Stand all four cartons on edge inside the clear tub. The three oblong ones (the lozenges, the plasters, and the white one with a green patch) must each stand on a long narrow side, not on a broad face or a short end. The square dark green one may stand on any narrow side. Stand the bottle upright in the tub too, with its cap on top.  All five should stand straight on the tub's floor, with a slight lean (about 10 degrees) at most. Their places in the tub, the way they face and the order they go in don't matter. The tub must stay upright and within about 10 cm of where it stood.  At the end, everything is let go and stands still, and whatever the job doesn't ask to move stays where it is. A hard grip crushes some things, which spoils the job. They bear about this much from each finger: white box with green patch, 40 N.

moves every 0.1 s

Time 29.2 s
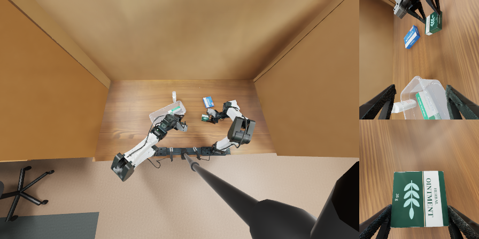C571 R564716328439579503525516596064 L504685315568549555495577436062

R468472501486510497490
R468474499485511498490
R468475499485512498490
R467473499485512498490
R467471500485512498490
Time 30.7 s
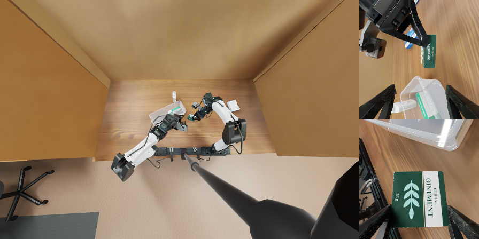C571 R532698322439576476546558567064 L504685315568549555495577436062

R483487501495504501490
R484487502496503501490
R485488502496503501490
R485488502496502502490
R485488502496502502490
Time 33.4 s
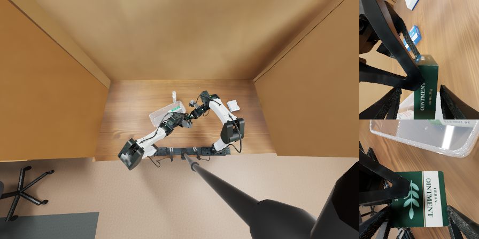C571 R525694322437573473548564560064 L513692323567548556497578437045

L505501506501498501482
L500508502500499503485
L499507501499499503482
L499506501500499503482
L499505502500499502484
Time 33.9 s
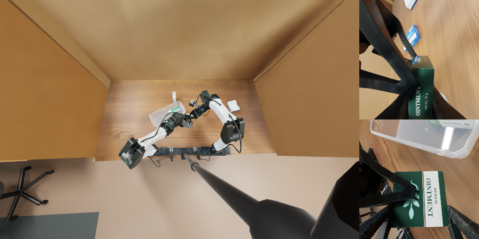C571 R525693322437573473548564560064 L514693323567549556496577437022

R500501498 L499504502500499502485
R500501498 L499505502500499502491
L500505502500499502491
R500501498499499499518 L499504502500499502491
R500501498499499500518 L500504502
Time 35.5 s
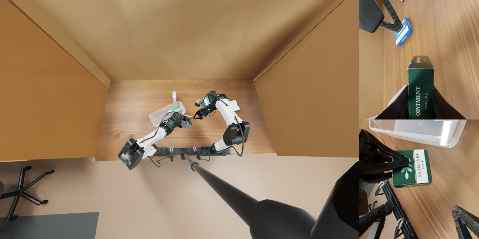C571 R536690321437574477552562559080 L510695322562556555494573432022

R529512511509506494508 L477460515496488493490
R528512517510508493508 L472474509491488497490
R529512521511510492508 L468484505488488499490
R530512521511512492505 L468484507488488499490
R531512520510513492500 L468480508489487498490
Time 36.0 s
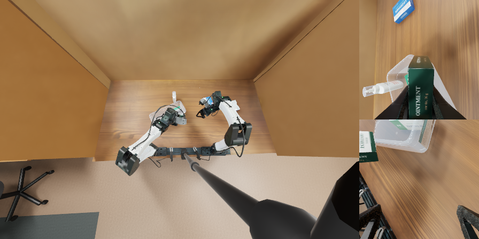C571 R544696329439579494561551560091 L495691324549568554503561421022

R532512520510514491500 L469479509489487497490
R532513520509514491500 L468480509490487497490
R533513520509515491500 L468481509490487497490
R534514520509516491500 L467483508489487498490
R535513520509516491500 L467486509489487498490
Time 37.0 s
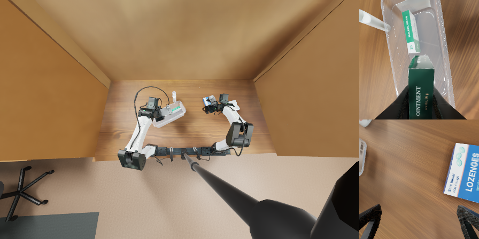C571 R564707348456582537584524548091 L463687326523590537535528410022

R535519518507517492500 L465499509488488500490
R528517509503513494500 L478498509493493499490
R526520506500513494500 L480499509495494499490
R523520509502512494500 L480500506494493500490
R523519510503512494500 L477501507493492500490
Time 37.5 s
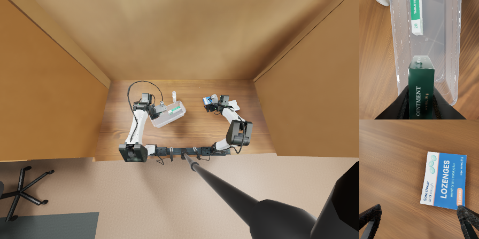C571 R570711354466579550591514540091 L452688327518595527545516412022

R520518503500511496500 L483501507495495500490
R519517502499510496500 L485500507497495500490
R518515503500509496500 L486500505497496500490
R518515503500509496500 L485500505497496501490
R517515500499508497500 L486501505497496501490
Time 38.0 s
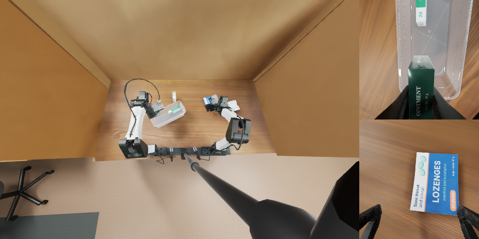C571 R572715357471579554593511535091 L447689328516596522550511414022

R517515500499508497500 L487501505497496501490
R517514501499508497500 L487501505497496501490
R517514501500508496500 L487501505497496500490
R516512500499507496500 L489500505498497500490
R515510497498507497500 L492500504
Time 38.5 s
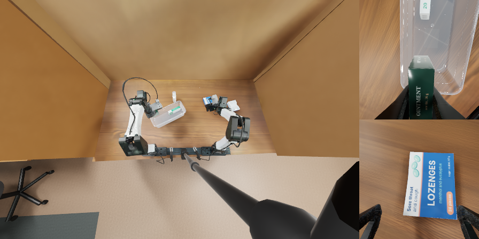C571 R573718358473578557594509532091 L444689328514597518553508416022

R513508497498506497500 L494499504
R513507497499505498500 L495499504
R512507497499505498500 L495499504
R512507497499505498500 L496499504
R510506497499504498500 L497500503
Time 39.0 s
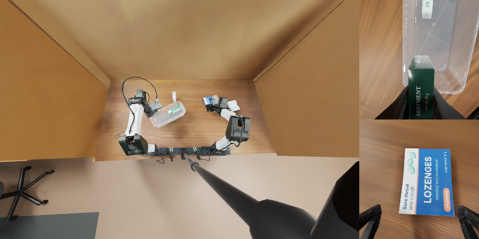C571 R575719358476579557595508530091 L443689329514597518554508416022

R507503498499503498500
R504501500
hold
hold
hold
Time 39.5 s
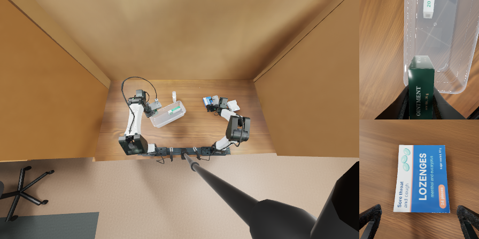C571 R576719357478579557596507527091 L443689330513597518554508416022

hold
R502494507501501500500 L507512498499504501490
R503489514502501500500 L514525495497507501490
R501490518503501500500 L514537493496507501490
R498491522505500500500 L512544489494506501490
R493498520505499500500 L507545490496504501490
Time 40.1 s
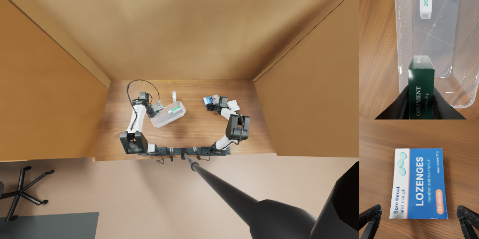C571 R577720360479579557596507526091 L445698331514597518550509414022

R489502518504497500500 L505544489496503501490
R490504517503497500500 L505544488496503501490
R490503517503498499500 L505544488496502501490
R491500517504498499500 L505541487496502501490
R491498516504498500500 L505537486495502501490
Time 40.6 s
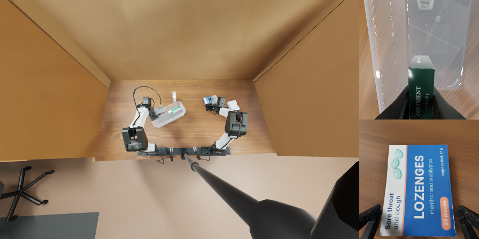C571 R576726363479579557596507526091 L445713330514597518549509413022

R492495515504498500500 L504531487496502501490
R492494514504498500500 L504528488496502501490
R492492513504498500500 L504523488497502501490
R492491513504498500500 L504520488497502501490
R497496505502499500493 L501509493498500501490
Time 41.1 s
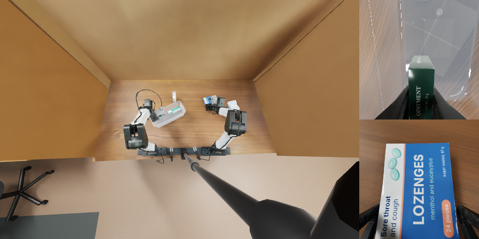C571 R576728363479579557596507526090 L445720330514597518549509413022

R502501499500500500493 L497502498499499501490
R501501499500500500482 L497501498499499501514
R499501499500499500482 L498501498499499501508
R499501499500499500482 L498501499
R498501499500499500482 L498502499
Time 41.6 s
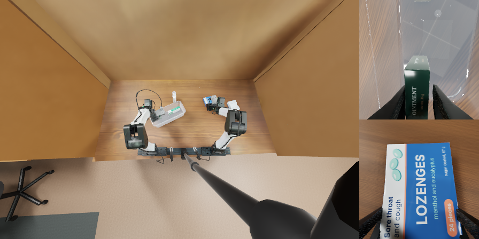C571 R576728363479579558596507526074 L445720330514597518549509413030

R498501498499499500482 L499502498
R498501498499499500491 L499502498
R499501499500499500491 L499502498
R499486503502499500491 L499495499500499501500
R499472507503499499490 L499488500502499501500
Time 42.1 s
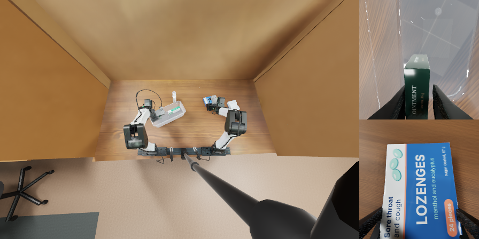C571 R576728363479579557596507526074 L445720329513598517549509413030

R500459511505499499490 L500482503504500501500
R494451508505494503490 L500473505505500500507
R489445506505489506490 L500464505505500500507
R485443505506486510490 L503457506506501500500
R482443505506485512490 L505453506506501500500
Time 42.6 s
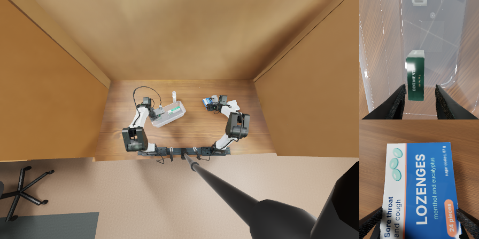C571 R574721358470584546594518530074 L445710329513598516549507413036

R480452501504485513490 L517460507508506499508
R479460498502485514490 L527468508511509498508
R480463497502485514490 L538476505511514497516
R480463497502485515490 L542479504511515496512
R480464498503484515490 L545480506513516496514
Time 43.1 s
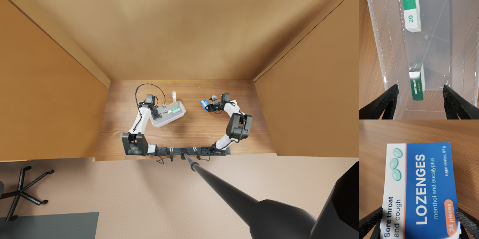C571 R568716351450582529585538537074 L455701331516596523537516409058

R479466498502484515490 L546480506514517495509
R479468497502484516490 L546481503513517495500
R479471497501485516490 L546483501512517495500
R480472496501485517490 L546484500511518495500
R480471497502485517490 L546484499511518495500
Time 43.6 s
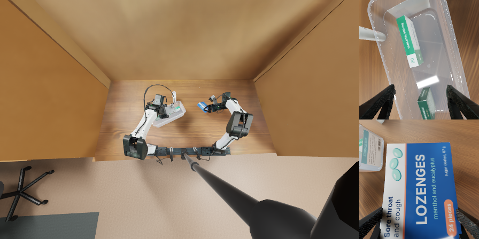C571 R562711344433574510570557543074 L472696334525591534519530406064

R481470498502485517490 L546483499512518495500
R481470498503485517490 L547481500513519495500
R481471499504486517490 L547480499513519496500
R481472499504487517490 L547480499512519496500
R486477504506491514490 L547479501513519495500
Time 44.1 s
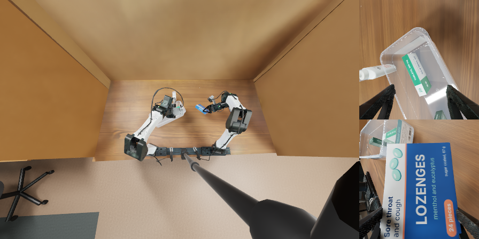C571 R557705339421561491552573544074 L489691335536584540499543410064

R490482510509494510490 L547480503513519495500
R492485511509497507490 L547484502512519496500
R493485510508498506490 L548488501511519497500
R494486509507499505490 L549489501511520497500
R494486509506499505490 L549489500512520497500
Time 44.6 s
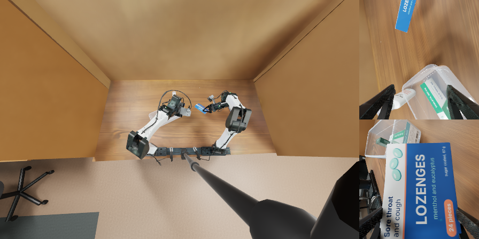C571 R556704340419558491547574549074 L506687338548576544482558420064

R495488507505499504490 L549491500512520496500
R496492504503500503490 L549493499511520497500
R497496501 L535495497507515498500
R498498500 L532497497507514498500
L531495498508513497500
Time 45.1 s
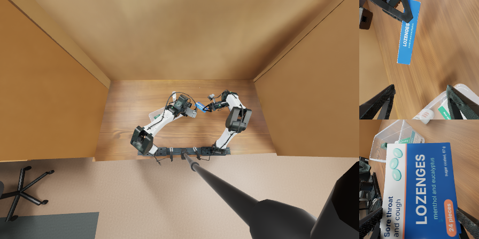C571 R556702342417555493544574551074 L519686340558569543471567432064

L534496498507513497500
L526497496505511497500
L523498497504510497500
L521498497504509497500
L521499496503508498500
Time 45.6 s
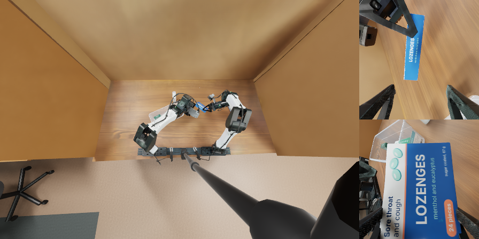C571 R556702342417555493544574551074 L526688341562566542466571438064

L520499495503508498500
L519497497503508498500
L518497497503507497500
L519498497503507497500
L517498495503507497500
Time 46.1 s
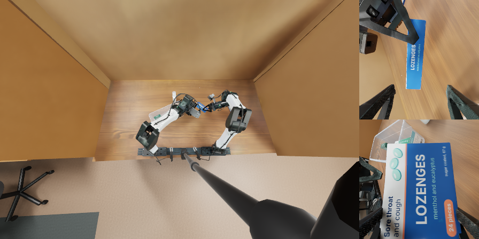C571 R556702342417555493544574551074 L530689342564565542464573442064

L514498494502506498500
L512496494501505498500
L511496493501505498500
L511496493501505498500
L510496493501505498500
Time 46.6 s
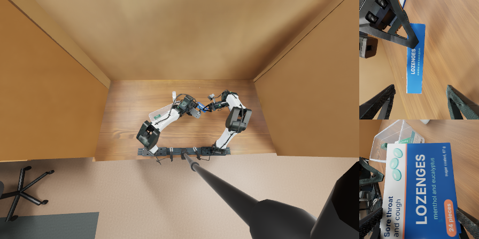C571 R556702342417555493545574551074 L531689342565564540463574444064

L508496495500503498500
L505497497
L503498499
hold
hold
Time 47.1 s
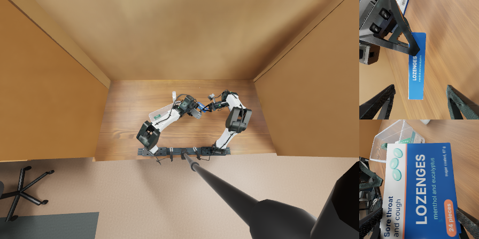C571 R555702341417555493545574551074 L533688340567563539462574445064

hold
L503502503501500502500
L506505506
L507508507501500504500
L505511508500499505500
L509513511501498503500
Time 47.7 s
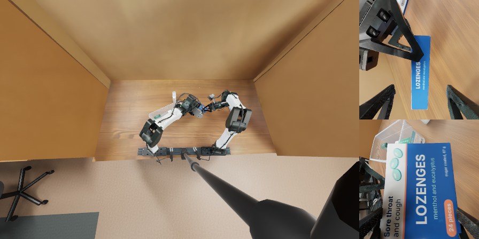C571 R555702341417555493545574551074 L537690342567564538461574445064

L513515514501497501500
L514517513501497501491
L511517511500497502491
L506511509500496501485
L503507508500496501489
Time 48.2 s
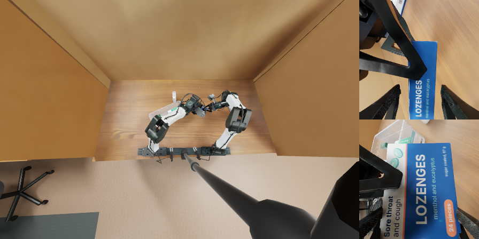C571 R556702341417555493545574551074 L543696346567564538460574446048

L501503504500498501482
L500502501500500501484
L499502500500500501482
L499501500500500501482
L499499501501500500483
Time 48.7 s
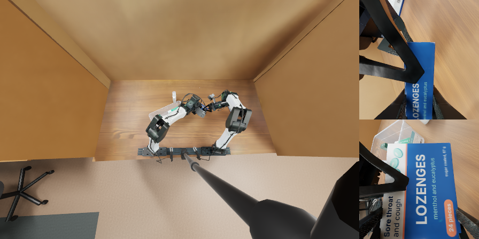C571 R556702341417555494545573551074 L543697346566565538459574446022

L500498502501500499485
L500498501501500500491
L500499501501500500491
R500501500500499500520 L500499501501500499491
R500501500500499500520 L500499501
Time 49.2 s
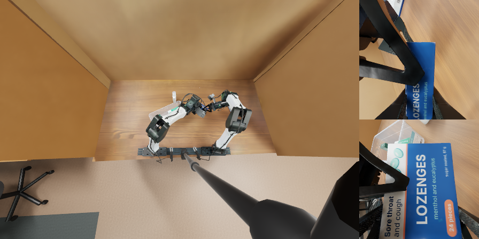C571 R556702341417555494545573551086 L544697347567564538460574447022

R500501500501499500513 L499499501
L497502498
L497502498
L497502498
R513498496500501498500 L497502498
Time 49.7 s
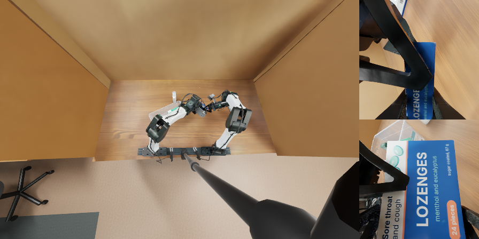C571 R555702341417555493544573552092 L544696347567563539460575447022

R525494492501502497500 L497502498
R534492488503502496500 L497502498
R542489487505502495500 L498501499
R542497489506503493500 L486491501496493501490
R541507493507504491500 L475481503493487501490
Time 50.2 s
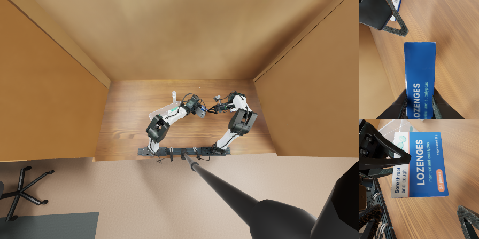C571 R567699336418557497548572550092 L542699345564568536458570442021

R531510494505504492500 L477475506496486499490
R532510498504505492500 L476464510497484497490
R535508502505506491500 L474465507494482498490
R541508505506508490500 L471467505492480499490
R544508506507509489500 L473461508493479498490
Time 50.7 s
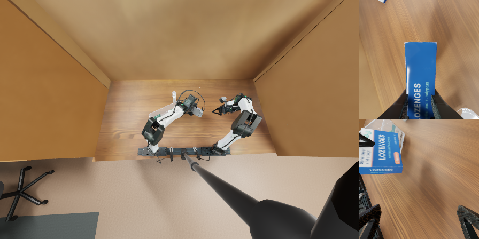C571 R579702337424564508559563551092 L530696341554577534467556424020

R544508505507509489500 L473456511494478497490
R545508504506510489500 L473454512495478496490
R545508503505510489500 L472457512495477497490
R545509502505511489500 L471461510494477498490
R545509502505511488500 L471465510494477498490
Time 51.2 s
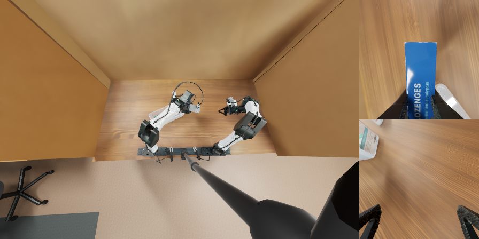C571 R596704340435572524572548550092 L518688340542585531486540409020

R545508501505511489500 L470467510494478498490
R546508501504512489500 L470470510494478498490
R546508501504513490500 L471472510494478499490
R546508500504513490500 L471477509494478499490
R546508499503513491500 L471483510494478499490
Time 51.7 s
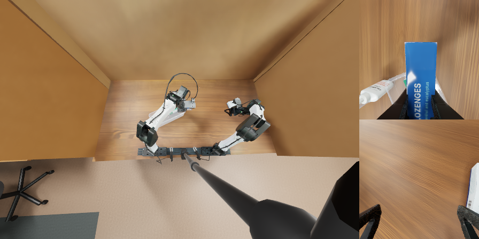C571 R612707342450577540584531545092 L506685339531592525510523403020

R546509499503514491500 L470491509494478500490
R545511500503514491500 L471495508493478500490
R531511497501511495500 L481493508497484500490
R527512496500511496500 L483494507497486500490
R527513498500510496500 L483496506497487501490
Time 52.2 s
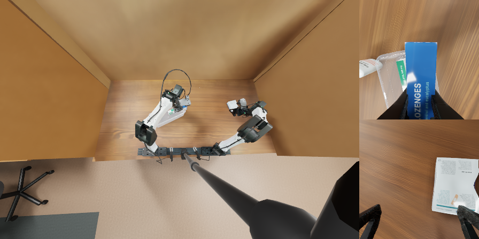C571 R625709343464578551591516538092 L497686339525595519531511406020

R529513498500511496500 L482497506496487501490
R524513496499510498500 L486497508498490501490
R518517496498509500500 L488497508498492500490
R515519497498508500500 L490498508498493500490
R514520497498508501500 L490498507498493500490
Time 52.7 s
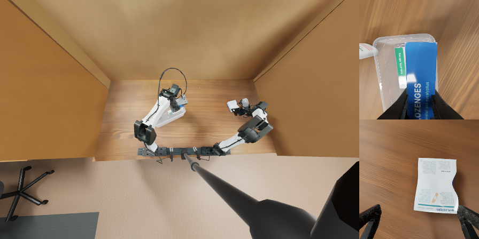C571 R631709345473578557594508534092 L491687338521596516541506409020

R514521496497508502500 L493499507499494500490
R513522495497508502500 L493499507499494500490
R514523495497508502500 L493500507498494501490
R513524495496508502500 L492501506497494501490
R512522494496508502500 L494500507499495500490
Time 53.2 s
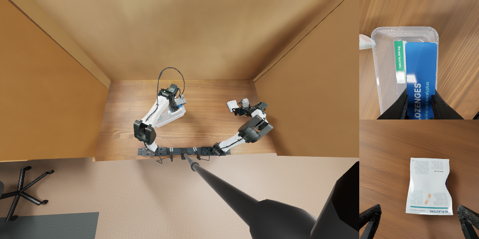C571 R633711346477577560595505531092 L488688338519597513547502412020

R509520493496507503500 L497499508500497500490
R508518493496506503500 L499498508
R508517493496506503500 L499498508
R508517493496506503500 L499498508
R508517493496506503500 L499498508
